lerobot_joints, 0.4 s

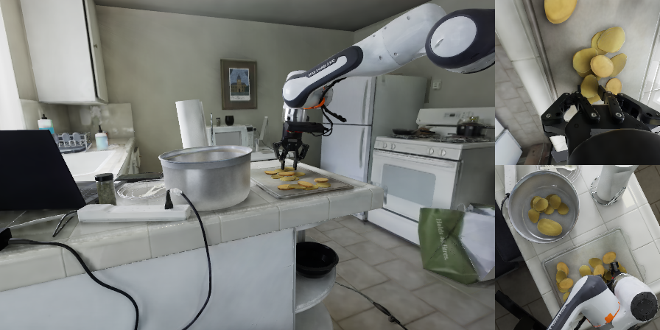R joints -10 42 0 -71 4 117 24, 756 -106 29, 7 7 -99, 58 81 10, 45. Camera 219 692 243, 67 -71 -21, -73 -68 -3
{"j1.pos": -9.5, "j2.pos": 42.1, "j3.pos": 0.4, "j4.pos": -70.9, "j5.pos": 4.0, "j6.pos": 116.6, "j7.pos": 24.0, "grip.pos": 51}

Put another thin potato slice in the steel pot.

{"j1.pos": -9.8, "j2.pos": 41.5, "j3.pos": 0.6, "j4.pos": -68.0, "j5.pos": 4.0, "j6.pos": 112.4, "j7.pos": 23.3, "grip.pos": 40}
